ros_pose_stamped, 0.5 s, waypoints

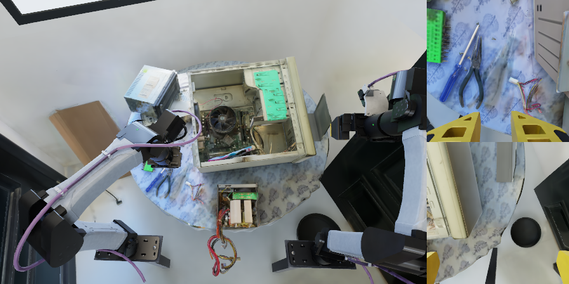R 279 -351 310, 46 3 -89, 2 -100 -2, 93. L 243 177 171, 28 -4 -96, -1 -100 4, 20. Camera -100 18 861, 52 3 -85, 3 -100 -1
right_pose: {position: {x: 0.2792, y: -0.3510, z: 0.3103}, orientation: {x: -0.972, y: -0.006, z: -0.235, w: 0.012}}
right_gripper: {position: 0.0930}
left_pose: {position: {x: 0.2433, y: 0.1775, z: 0.1707}, orientation: {x: 0.990, y: -0.005, z: 0.141, w: 0.019}}
left_gripper: {position: 0.0195}

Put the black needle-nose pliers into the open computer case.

right_pose: {position: {x: 0.2792, y: -0.3509, z: 0.3105}, orientation: {x: -0.972, y: -0.006, z: -0.235, w: 0.012}}
left_pose: {position: {x: 0.2254, y: 0.2064, z: 0.0373}, orientation: {x: 0.993, y: 0.082, z: 0.082, w: -0.008}}
left_gripper: {position: 0.0187}
